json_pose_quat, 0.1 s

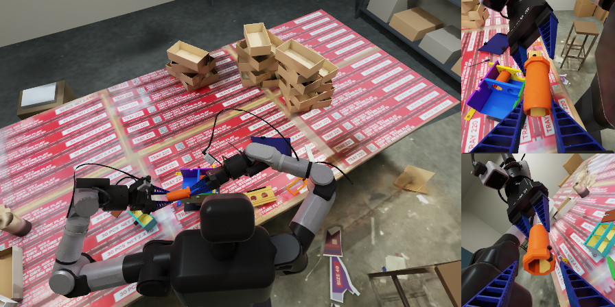R 251 110 294, -37 93 -8, 66 21 -72, 62. L 231 187 299, 19 -86 -48, -97 -23 3, 38. Camera -200 -37 1220, 55 -1 -83, -6 -100 -3
{"right": {"position": [0.251, 0.110, 0.294], "rotation": [0.668, -0.616, -0.398, -0.129], "gripper": 0.062}, "left": {"position": [0.231, 0.187, 0.299], "rotation": [0.327, 0.679, -0.527, 0.393], "gripper": 0.038}}

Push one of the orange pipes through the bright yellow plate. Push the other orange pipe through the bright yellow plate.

{"right": {"position": [0.250, 0.111, 0.293], "rotation": [0.670, -0.616, -0.396, -0.125], "gripper": 0.020}, "left": {"position": [0.230, 0.187, 0.299], "rotation": [0.327, 0.679, -0.527, 0.392], "gripper": 0.000}}
